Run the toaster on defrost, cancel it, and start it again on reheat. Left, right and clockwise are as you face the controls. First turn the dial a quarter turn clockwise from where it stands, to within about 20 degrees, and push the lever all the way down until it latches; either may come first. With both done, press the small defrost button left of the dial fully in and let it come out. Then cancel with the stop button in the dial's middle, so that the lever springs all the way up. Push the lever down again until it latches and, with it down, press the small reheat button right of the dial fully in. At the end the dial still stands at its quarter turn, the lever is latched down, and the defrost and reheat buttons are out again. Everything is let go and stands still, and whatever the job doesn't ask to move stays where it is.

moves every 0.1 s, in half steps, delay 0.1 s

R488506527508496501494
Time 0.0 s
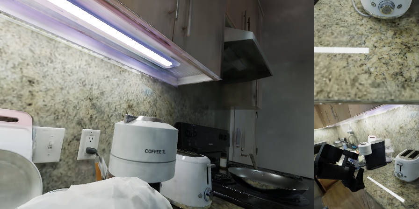C492 R604520337446567551570502571074

R473514552514494503494
R475524554512492499500
R481550555511490491500
R479558560513488489500
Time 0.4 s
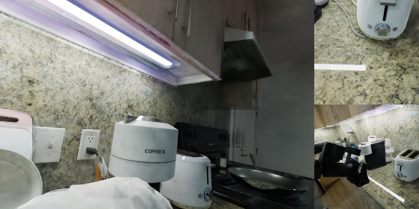C492 R599517345441558557569499572069

R478564566515488489500
R482580567515488483500
R484584565517486483500
R489580555515486483500
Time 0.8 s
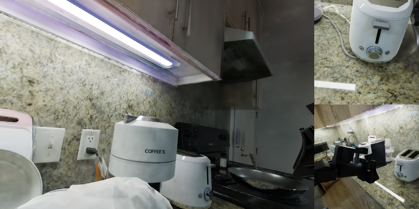C492 R593519358438548562567490574068

R491584555518486481500
R487586559522486480500
R492584544516488479500
R494594542518488477500
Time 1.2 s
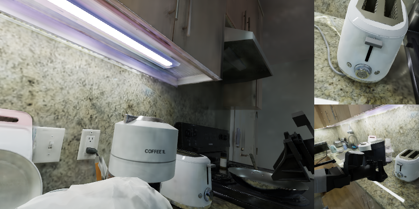C492 R588524370436538566562476574068

R492592547526488478500
R490600547530488476500
R495612536526490472500
R502602520516492473500
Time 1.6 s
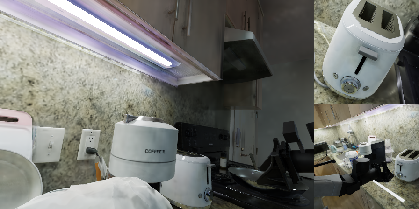C492 R584528378433526570559461571068

R503590512516494473500
R503576508518494477500
R502576504516496479500
R506582499508496479500
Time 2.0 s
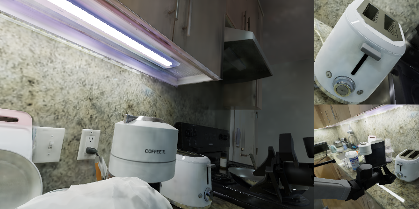C492 R582534382432518571554447565068

R506580497506498478500
R507572493508498481500
R505570490510500481500
R503574488508500481500
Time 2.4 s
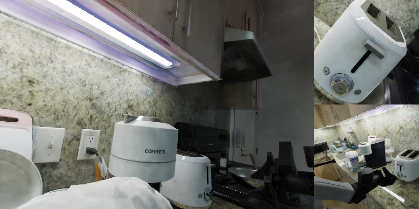C492 R582537383432515572552441562068

R501578486508500481500
R505572486504500480500
R507566487500500482500
R509556489495500486500
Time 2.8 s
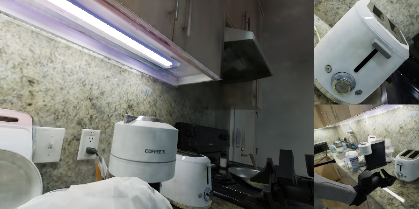C492 R580540383432511572550435558068

R509552489495500488500
R509552487493500487500
R509552487493500487500
R507546491495500490500
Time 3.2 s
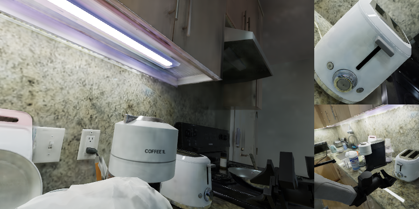C492 R581542383432513572549434557068

R503530492497500494500
R502514496
hold
hold
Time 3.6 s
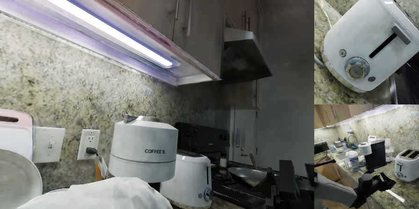C492 R581547381433517572546434559068

R500496500
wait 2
R476492520504502504500
R453486538507502507500
R442482545509502509500
R435482551509500509500
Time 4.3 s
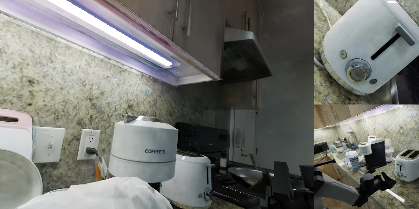C492 R578549384433516572546433558068

R433488557507502509500
R433496557505502506500
R433504555503502506500
R435504553503502506500
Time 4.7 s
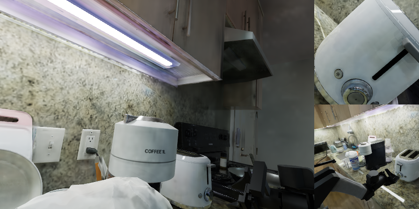C492 R568550392433512573548433556068

R444500547503502506500
R452494544505502506500
R458488541505502506500
R463486537505502506500
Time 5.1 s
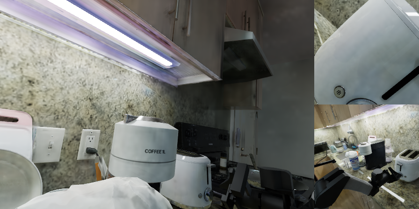C492 R560553398433510573550432554068

R469488531505502506500
R476488524504502504500
R485496515
R491500507
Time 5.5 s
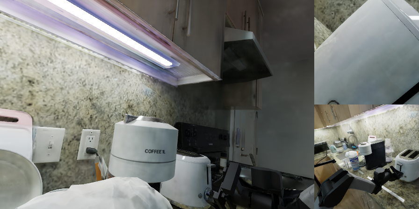C492 R556553402434507574551432553068

R494502503
R496504504504500504500
R498510502
R500516500
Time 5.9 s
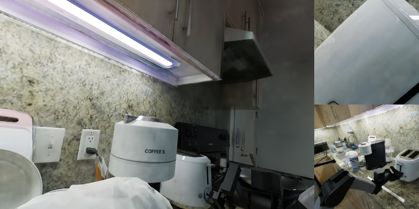C492 R556553403434504575553432551068

R500520498
R500518498
R500516498
R500516500
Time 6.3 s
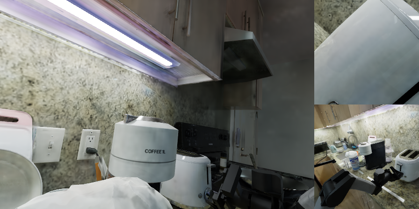C492 R556553402434504575553432551068

R500516500
R498514500
R498508500
hold
hold
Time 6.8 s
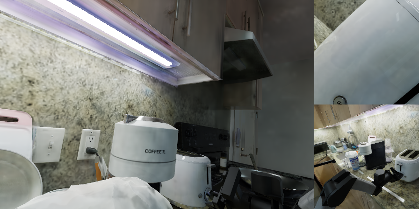C492 R556556402434505575552432551068

R498496500
R498496500
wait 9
R500496500
hold
hold
hold
hold
R500496500500500502461
R500496500500500502461
R500496500500500500477
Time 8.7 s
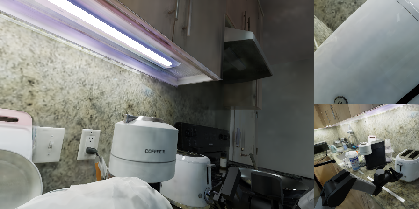C492 R556556402434505575552432552044

R500496502500500500495
R500496502502500500495
R500496502502500500495
R500496502482500521505
R500496502464502541500
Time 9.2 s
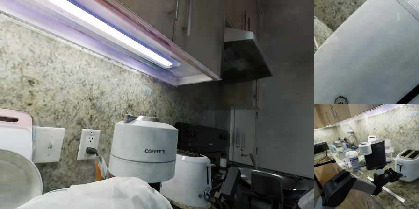C492 R556556402434505575553433552035

R500496502435502575500
R498496500415502597500
R496494496400500614500
R496496496393500621500
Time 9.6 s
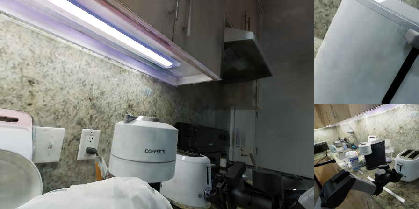C492 R556556403434504575573478565035

R496496498391500625500
R498496498389498627500
R492480505413496605500
R487464513439496583500
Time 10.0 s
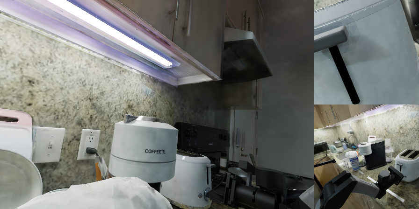C492 R557557403435504576566552554035

R487464515465496553500
R487466515483496535500
R489466515494496522500
R489466515501496514500
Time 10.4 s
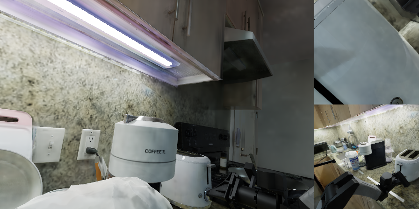C492 R557557403434505575555571543035

R489466515505498512500
R489466515505498510500
R489466515505498510500
R491466517507498511500
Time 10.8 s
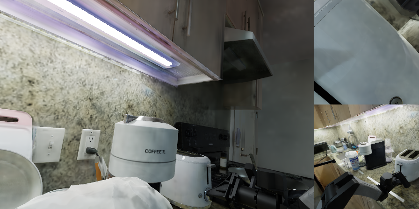C492 R557557403434505575554572543035

R499496510502498504530
R508524501496500498530
R513542493493500493520
R517524493494498497500
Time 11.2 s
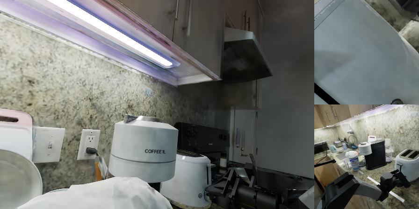C492 R556557403434504575554573543065

R523504494498498504500
R527496486500498498500
R534492481501498490500
R530464472508496477460
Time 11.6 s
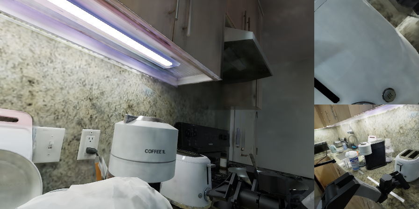C492 R559562400434509575556572541064

R523424470517496467460
R511362483529492464460
R508324497535492463473
R500356502532492477495
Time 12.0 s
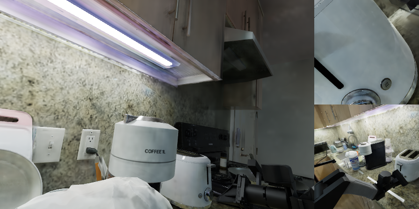C492 R563556397435520573567561542003

R493360507532492475500
R500380504525492464500
R500380504526490456500
R495354510534488459500
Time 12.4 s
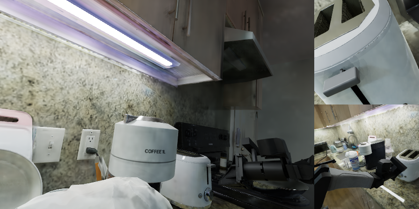C492 R562542396436530571575544550000

R488356519537484461500
R484374527536484459500
R477434536528484458500
R468506545518484457500
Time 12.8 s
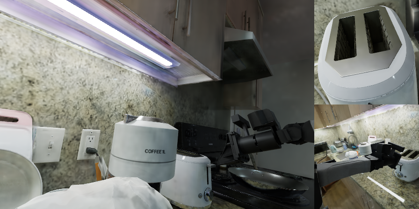C492 R560522398437535569577521560000

R477584534503488462500
R490622521496494472500
R506616504494498479500
R513598493493498485500
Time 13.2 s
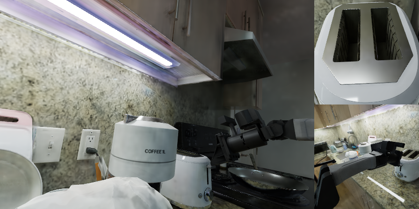C492 R556529403439542567576507565000

R517616485489498483500
R522620482489500483500
R522600482489500485500
R524602480487500485500
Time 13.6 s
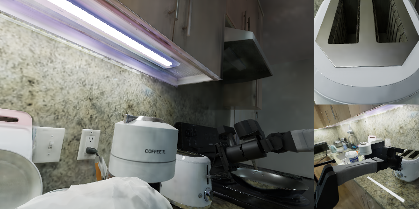C492 R556537403439541568575506565000

R524614478485500485500
R526624476485500483500
R526630474484500481500
R526632474482500480500
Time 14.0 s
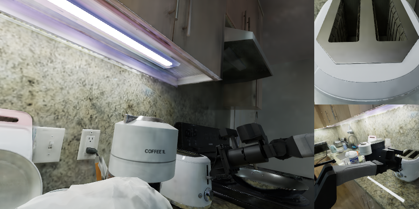C492 R556538403437537569575506566000

R526626474480500478500
R528624472480500478500
R528624472480500480500
R529626470482500480500
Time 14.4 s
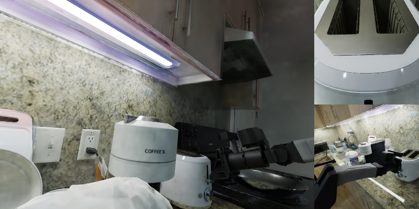C492 R556541403437536569575505566000

R531624470482500480500
R531624470480500480500
R531624470478500478500
R531624470478500476500
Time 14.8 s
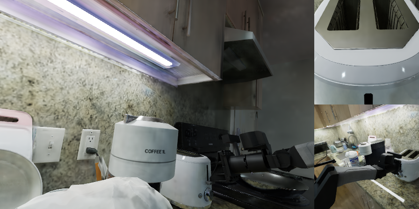C492 R556542403436533570575505566000

R528622472478500476500
R528622472476500476500
R528622472476500476500
R528620472478500478500
R528620472478500478500
R528622472476500476500
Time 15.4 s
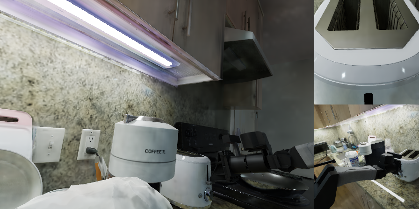C492 R556542403436532570575505566000

R531622470476500476500
R528620472476500476500
R520578482483500483500
R511538489491502489500
R503490490498500496500
R495444492504500502500
